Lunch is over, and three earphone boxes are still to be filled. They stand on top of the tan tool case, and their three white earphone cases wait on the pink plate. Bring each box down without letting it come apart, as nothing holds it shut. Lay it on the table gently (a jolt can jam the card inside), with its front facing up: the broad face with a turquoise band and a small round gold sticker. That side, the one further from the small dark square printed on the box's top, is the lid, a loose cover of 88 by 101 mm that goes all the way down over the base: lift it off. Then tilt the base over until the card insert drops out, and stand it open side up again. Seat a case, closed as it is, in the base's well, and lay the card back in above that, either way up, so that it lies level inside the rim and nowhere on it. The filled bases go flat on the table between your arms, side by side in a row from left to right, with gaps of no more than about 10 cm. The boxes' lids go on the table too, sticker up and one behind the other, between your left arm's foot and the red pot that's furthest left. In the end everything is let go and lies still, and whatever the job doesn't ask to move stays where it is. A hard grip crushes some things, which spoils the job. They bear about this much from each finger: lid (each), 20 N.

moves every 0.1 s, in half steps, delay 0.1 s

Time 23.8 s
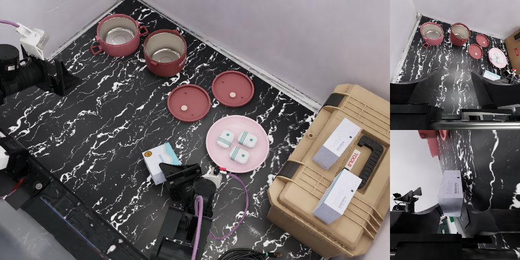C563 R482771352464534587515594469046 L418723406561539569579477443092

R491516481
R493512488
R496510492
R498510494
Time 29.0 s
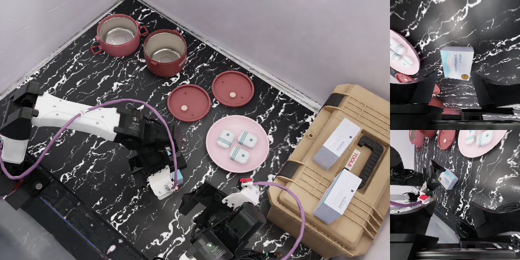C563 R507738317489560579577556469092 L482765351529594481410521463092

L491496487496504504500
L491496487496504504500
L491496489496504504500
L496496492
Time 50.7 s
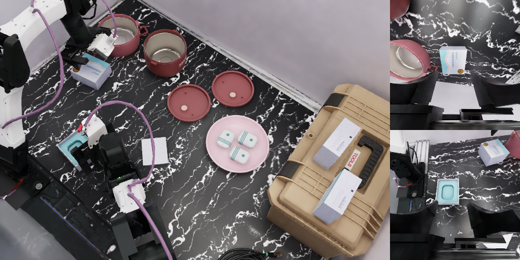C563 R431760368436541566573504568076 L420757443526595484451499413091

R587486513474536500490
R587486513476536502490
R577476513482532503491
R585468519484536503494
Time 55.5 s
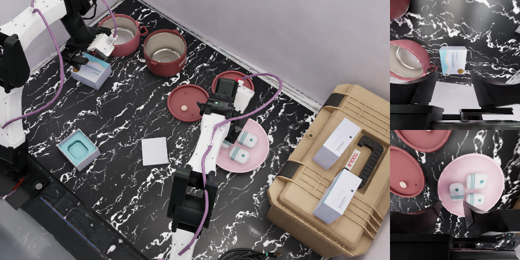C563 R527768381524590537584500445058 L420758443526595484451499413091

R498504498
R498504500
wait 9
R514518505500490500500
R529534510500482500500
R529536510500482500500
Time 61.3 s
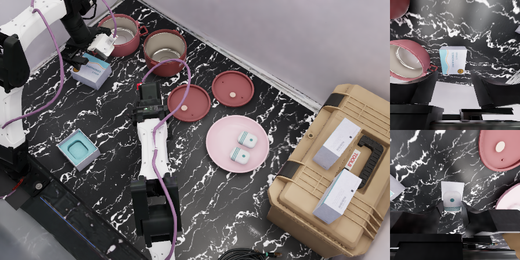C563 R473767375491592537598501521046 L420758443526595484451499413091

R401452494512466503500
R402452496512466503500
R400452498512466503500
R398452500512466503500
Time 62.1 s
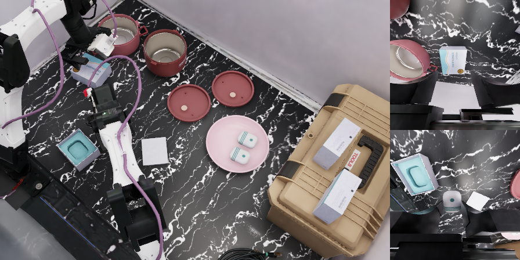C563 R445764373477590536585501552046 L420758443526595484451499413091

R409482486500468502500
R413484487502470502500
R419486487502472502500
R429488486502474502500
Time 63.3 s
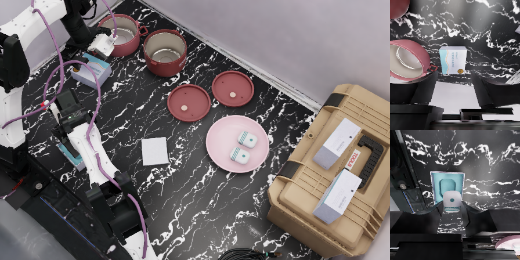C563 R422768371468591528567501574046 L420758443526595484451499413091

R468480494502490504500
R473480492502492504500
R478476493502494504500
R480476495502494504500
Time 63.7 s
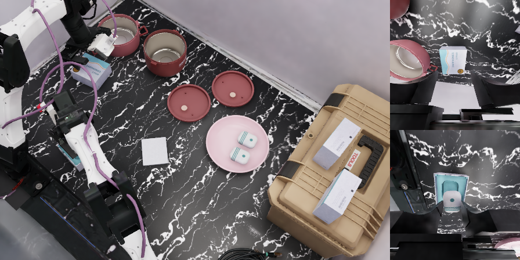C563 R420769370467591527565501576046 L420758443526595484451499413091

R482474497
R482474497
R482474497
R486478495
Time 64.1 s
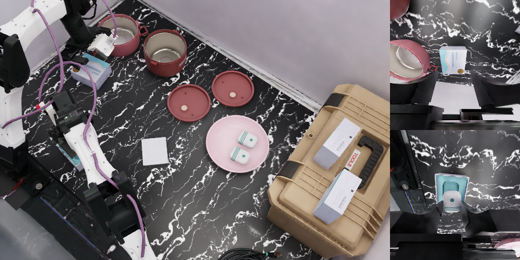C563 R419768371467590527564501577046 L420758443526595484451499413091

R490486493
R498494494
R502496498
R502494502
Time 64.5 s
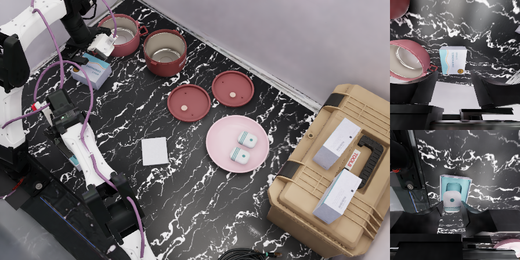C563 R417767370465590526563502578046 L420758443526595484451499413091

R502494504
R502494504
R502494504
R500494504
R500494502
R500494502
R500496502
R500496502
R500496502
R500496502
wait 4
R496500504500506500500
R494504506500510500500
R493506510500516500500
R495514512500520500500
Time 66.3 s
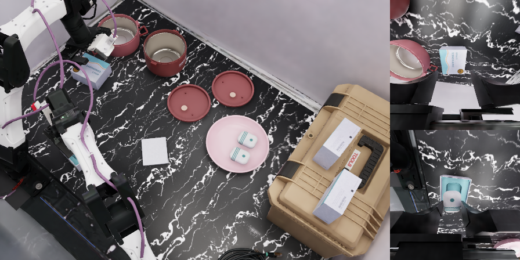C563 R417766370465590527564502577046 L420758443526595484451499413091

R495522512498522500500
R493530512498522498500
R493536510498516498500
R493542508498512498500
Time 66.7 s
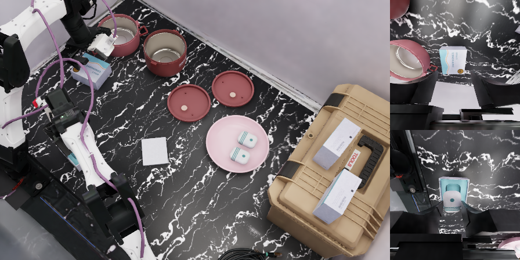C563 R417765371466589529569503573046 L420758443526595484451499413091

R492548506498508498500
R496556504498508496500
R500560500496506494500
R502564496494506494500
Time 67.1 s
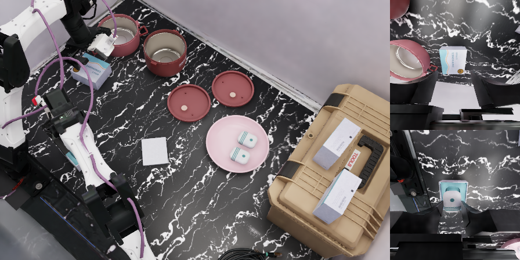C563 R415765372465588532570502571046 L420758443526595484451499413091

R502560496492506495500
R502558496494506494500
R504556494492506495500
R504556494492506495500
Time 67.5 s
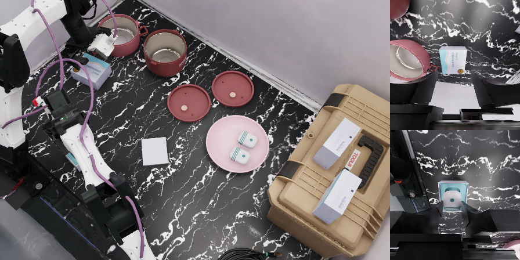C563 R415767373465588532570502571046 L420758443526595484451499413091

R504552494492506493500
R504552494492504493500
R504552494492504493500
R503548492492504495500
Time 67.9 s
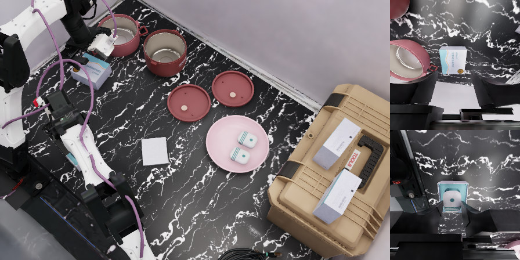C563 R415768373466588532571502571046 L420758443526595484451499413091

R504532494496504496500
R502512496
R500496502
R500494502
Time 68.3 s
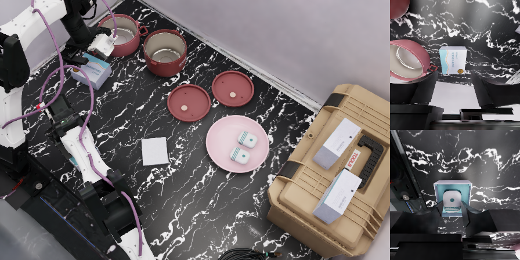C563 R416774372469590530572502569046 L420758443526595484451499413091

R502494500
R500494500
R502494500
R502494500
R502494500
R500494500
R500496500
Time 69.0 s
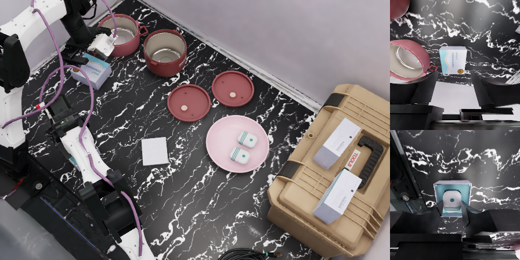C563 R416774372469590530572502569046 L420758443526595484451499413091

R500496500
R502496500
R502496500
R502496500
R500496500
R500496500
R500496500
hold
R500496500500500500514
R500496500500500500506
hold
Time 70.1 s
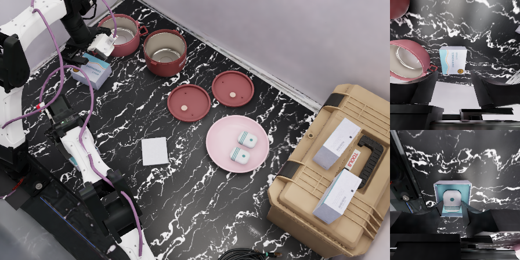C563 R416774372468590530572502569052 L420758443526595484451499413091

R500496500500500500495
hold
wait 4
R500482500
R500468500
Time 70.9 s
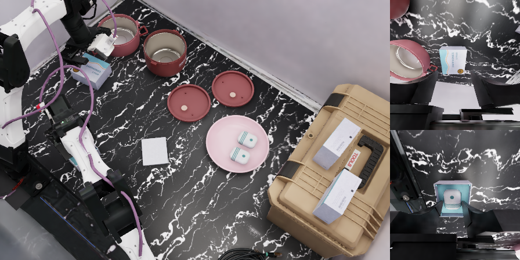C563 R416774372468590530572502569051 L420758443526595484451499413091

R500440500
R498416502
R500416500
R527434484502506500515
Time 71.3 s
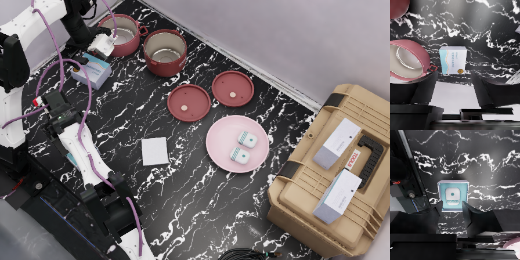C563 R415765373468589532572502569051 L420758443526595484451499413091

R556464466502512498515
R579478453504516496511
R584468467514520499500
R581456489524524504500
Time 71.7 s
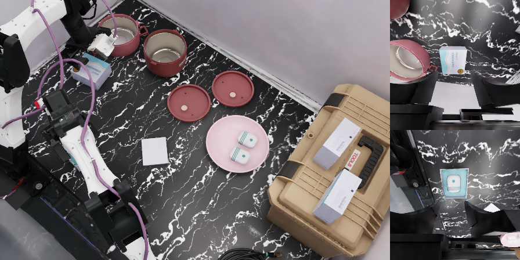C563 R422759365470590531574501568066 L420758443526595484451499413091

R578460497526526504500
R576466495524526504500
R576470493524526504500
R578472491522526503500
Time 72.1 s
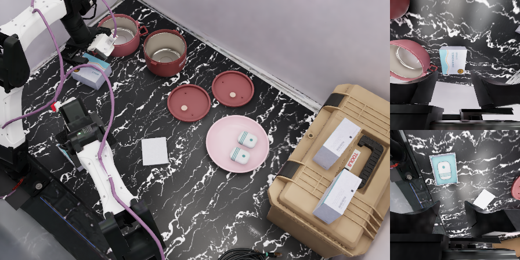C563 R435751359473587542580495560066 L420758443526595484451499413091

R577472489522526503500
R578470491522526503500
R579474489522526503500
R581474487522526503500
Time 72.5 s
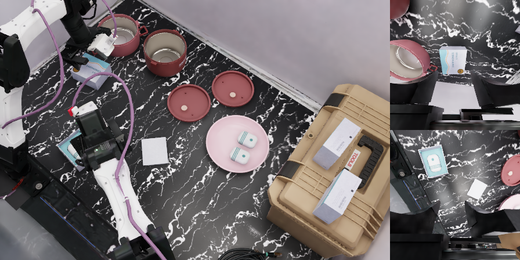C563 R446746354477582552585491551066 L420758443526595484451499413091

R581474487520526503500
R581474487520526503500
R581476487520526503500
R581480485518526501500 L517502477500508500500
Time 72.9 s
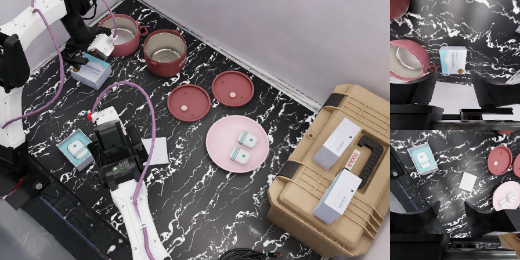C563 R459740349482576562590488541066 L420758443526595484451499413091

R581480483518526501500 L533504456500516500500
R579480483518526501500 L546504437500524500500
R581480483518524501500 L560492430506530496500
R583480483516524501500 L562480434510530493500
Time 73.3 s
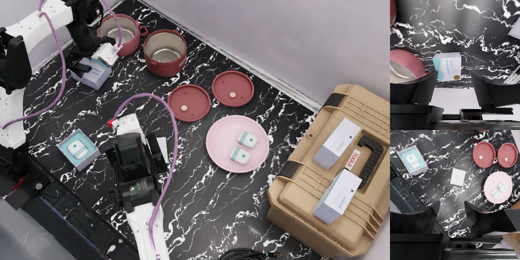C563 R471735344489570570595485529066 L424762436522595477446493416091

R583480483516522499500 L558476438511528491500
R581484481516522499500 L558480440509528491500
R577488479514518499500 L556486438507528492500
R577488477514516499500 L558488436507530492500
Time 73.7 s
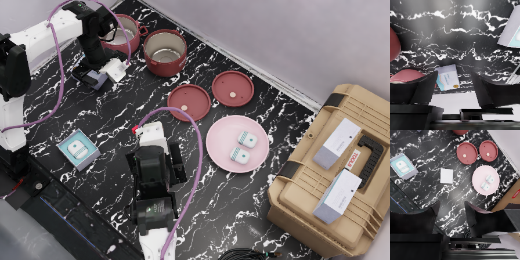C563 R484729338499563578598484514066 L432762425519595475434494425091

R575488479514516499500 L558488434507530492500
R573492477512514499500 L560486434507530490500
R571494478512512501500 L560486434505528490500
R573496477512512501500 L558486434505528490500
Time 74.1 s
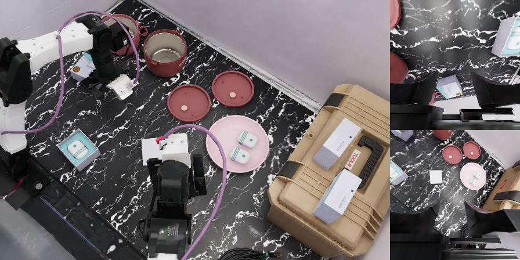C563 R497724332509556583599483500066 L441763414515595473423494437091

R573496477512512501500 L558486432503528490500
R571496480512510501500 L558488430503528490500
R569496482514508501500 L558488430501528490500
R571496482514508501500 L558490430501528490500
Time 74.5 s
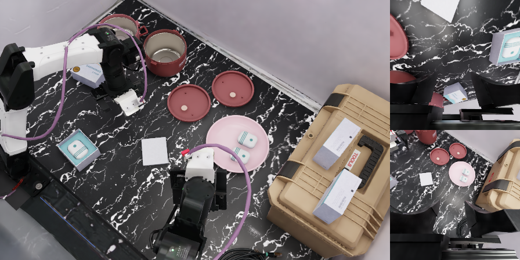C563 R510721325520550584598484487066 L449763403512595471414495449091

R571496482516506501500 L560494430499528490500
R571490484516506499500 L560498434499528492500
R573490483518504499500 L562502436499528492500
R573490485518504499500 L566510436499528492500
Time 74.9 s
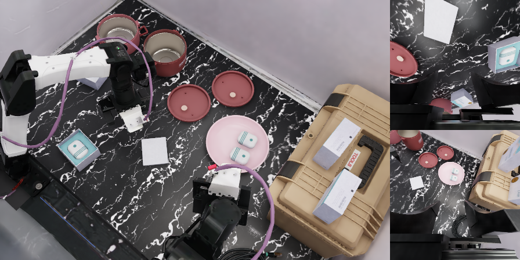C563 R523719318529544585596486474066 L456763392508595470408496462091

R575490483518504499500 L566516434498528492500
R575490485518502499500 L568522434498530492500
R577488485518502499500 L568526436497530490500
R581490483518504499500 L566530438497530490500
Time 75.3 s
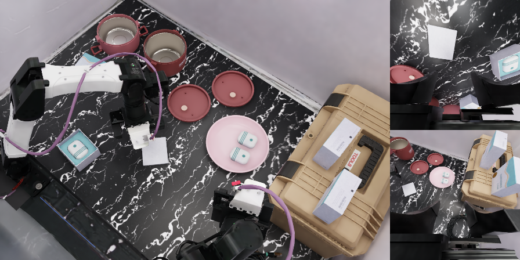C563 R534716312538536585592488463066 L463767381503595468403495476091

R583492481518504501500 L566530436497530490500
R585490479520506499500 L553518457499522490500
R585488477520506499500 L539506476499514490500
R587488475520508499500 L524494493499506490500
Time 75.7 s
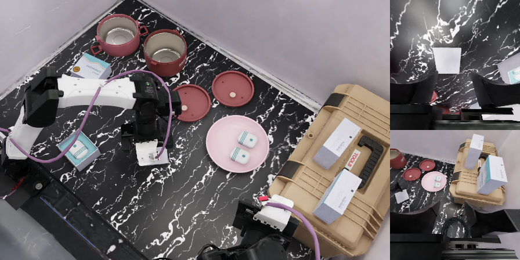C563 R547714306546530584589491455066 L470773372499595467401495489091

R586490473520508501500 L520490499499502492500
R561492486516504501500 L518490499498502492500
R557490486516504499500 L518490499498502492500
R553488489514504499500 L514492499498502494500
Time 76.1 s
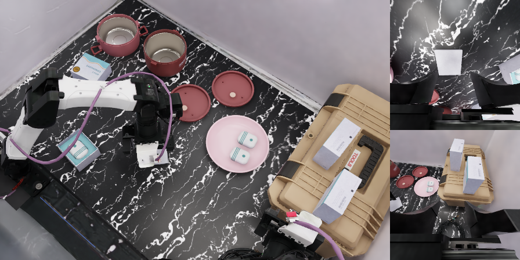C563 R557713301552524582585495448066 L471773371500595467401497491091

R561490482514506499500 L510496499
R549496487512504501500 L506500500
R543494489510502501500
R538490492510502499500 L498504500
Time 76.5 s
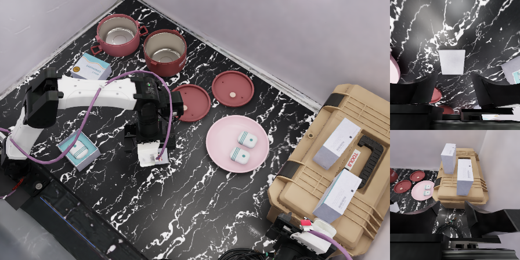C563 R563712298555521581583498444066 L473771371502594467400499491091

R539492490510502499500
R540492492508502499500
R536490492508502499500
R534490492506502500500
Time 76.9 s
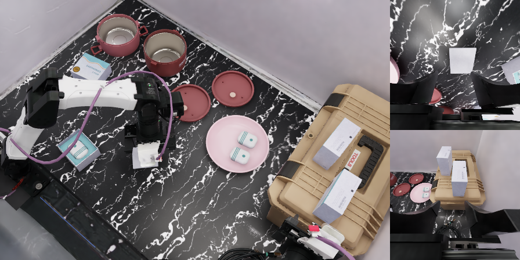C563 R567711297557519580582500442066 L473772371502594466400499492091

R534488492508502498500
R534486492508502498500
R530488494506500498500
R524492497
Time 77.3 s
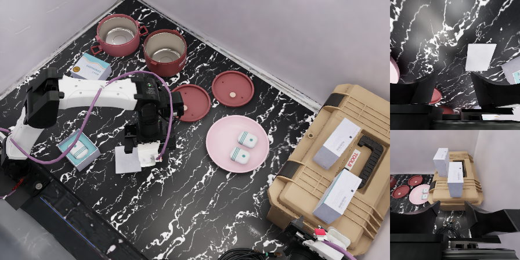C563 R569711295558517579580502440066 L473772371502594466400499492091

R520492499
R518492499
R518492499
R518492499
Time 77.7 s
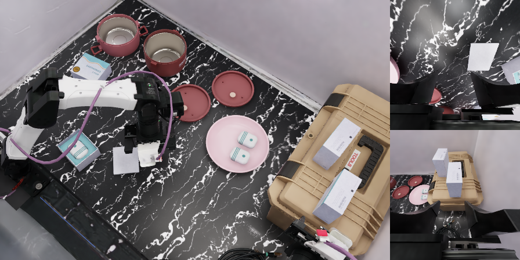C563 R570711295558517579580502441066 L473772371502594466400499492091

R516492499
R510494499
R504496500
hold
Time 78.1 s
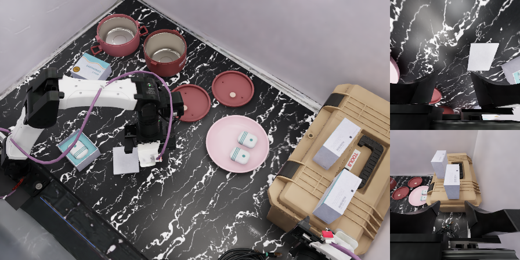C563 R572710295558516580581502441066 L473772371502594466400499492091

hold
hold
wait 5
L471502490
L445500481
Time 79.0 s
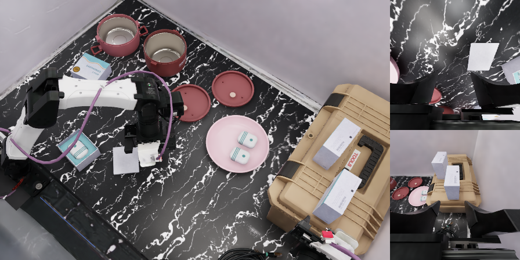C563 R572710295558515580581502441066 L472772371502594466400499491091

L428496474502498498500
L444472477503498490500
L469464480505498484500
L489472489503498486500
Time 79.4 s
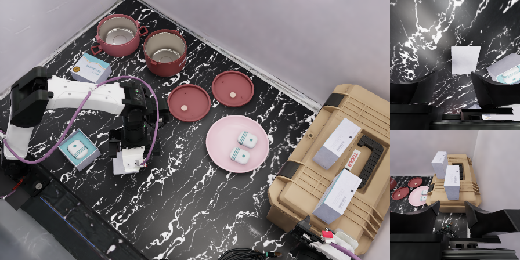C563 R572710295558515580581502441066 L459775368497594466401494491091

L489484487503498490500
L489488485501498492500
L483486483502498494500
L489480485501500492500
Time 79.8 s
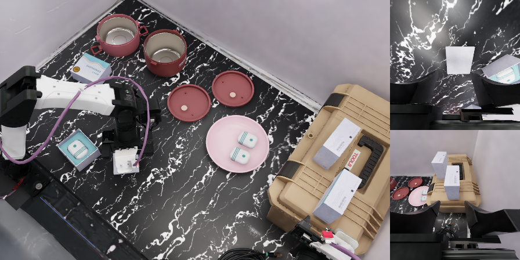C563 R572710295558515580581502441066 L455774368499594466401495490091

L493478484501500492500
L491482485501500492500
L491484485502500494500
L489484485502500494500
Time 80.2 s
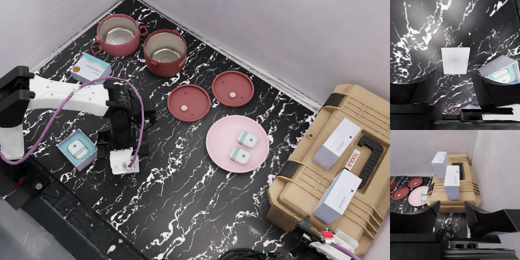C563 R572710295558515580581502441066 L453774367500594466401496490091

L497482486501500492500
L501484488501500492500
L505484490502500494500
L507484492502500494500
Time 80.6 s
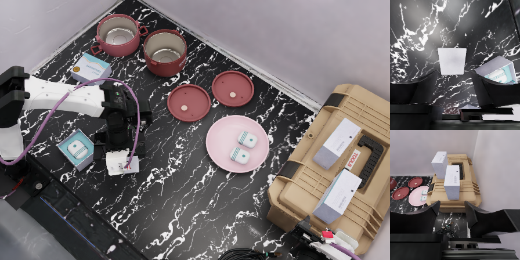C563 R572710295558515580581502441066 L451774366500594466401497490091

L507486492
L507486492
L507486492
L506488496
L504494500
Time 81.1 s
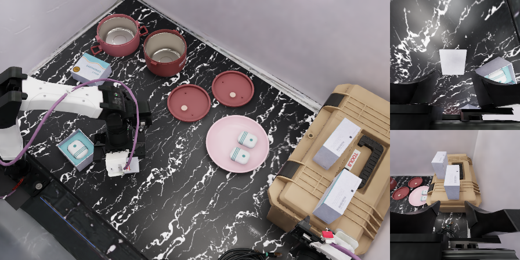C563 R572710295558515580581502441066 L451772365502594467400498490091

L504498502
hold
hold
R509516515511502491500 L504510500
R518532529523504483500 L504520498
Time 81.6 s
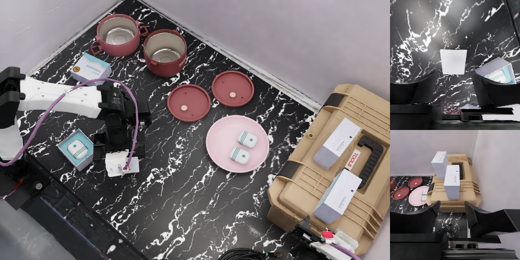C563 R572710295558515580581502441066 L452772365502594467401499490091

R522536539527504478500 L504530498
R525512543524502474500 L500540496
R526472536518502473500 L496548494
R522460529512502473500 L496554496
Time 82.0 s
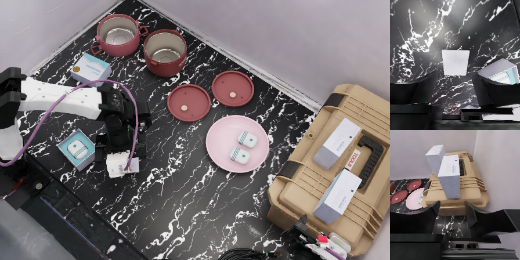C563 R575721299560508580580506440066 L453773365505594467401502490091

R524470535509502481500 L496546496
R527488542507500488500 L494538498498498506500
R531498546505500492500 L494534498498498506500
R531492544503500492500 L492536497498500506500
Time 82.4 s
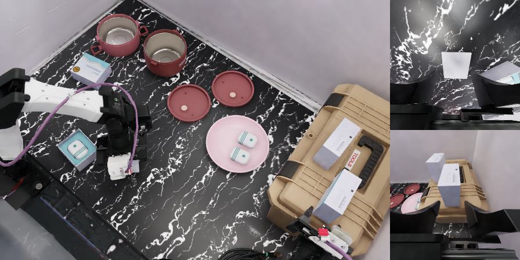C563 R579721304560502580580504440066 L453777364506594468401503489091

R522474529505502488500 L490540497499500508500
R513460519505502486500 L490542497499500508500
R509454511505502484495 L490538497499500508500
R505454510505500486495 L490534497499500508500
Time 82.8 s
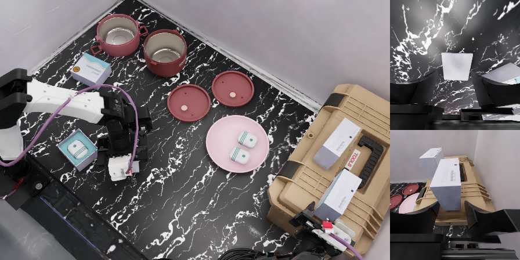C563 R581724307561504580579505439065 L454779365507594468401503489091

R503456512505500486490 L490528497499500508500
R503458512505498486490 L488526497499500508500
R501462510503498488490 L486526497499500510500
R500474506503500492490 L486526497499502510500
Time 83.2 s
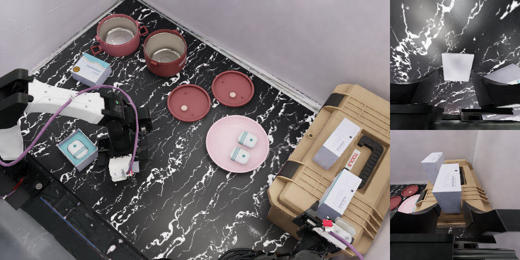C563 R582721308561500579579503439053 L454780365507594468401504489091

R500488502502500498490 L488522497499502508500
R498496500500500500490 L492512499
R498498498500500500490 L494508498
R498498498500500500495 L494508498
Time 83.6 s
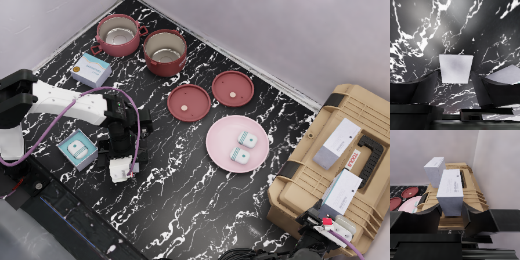C563 R582719309560498580580501440046 L453782364505594467401501489091

R498498498500500500495 L494508498
R498498500500500500495 L494508498
R500500498500500500505 L494508498
R500500498 L494508498498502504495
L494508498498502504495
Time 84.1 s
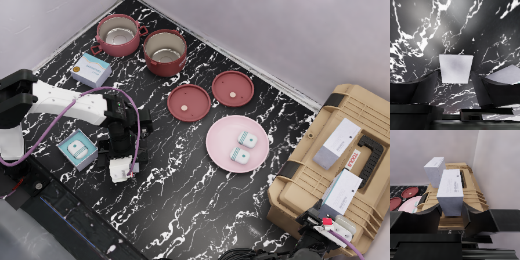C563 R582719309560498580580501440046 L453782364504594467401501489091

L494508498498502502490
L498506498500502502490
L498506498500502502490
L498506500500502500490
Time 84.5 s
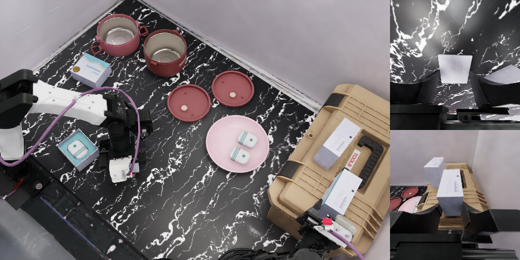C563 R582719309560498580580501440046 L452782364504594467401500489079

L498506500500502500490
L498506500500502502495
L498506500500502502495
L498506500500502502495
